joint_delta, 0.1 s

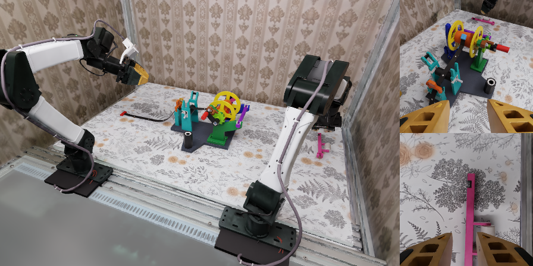R joints -19 116 86 -30 -6 -22, 474 -452 82, 49 -7 -87, 5 -99 11, 21. L joints 3 61 58 -46 56 42, 261 184 273, 42 -80 -43, -88 -48 4, 35. Camera -405 -304 598, 76 31 -58, 38 -92 0

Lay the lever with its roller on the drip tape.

R507537530522536518501 L500500500501500500501
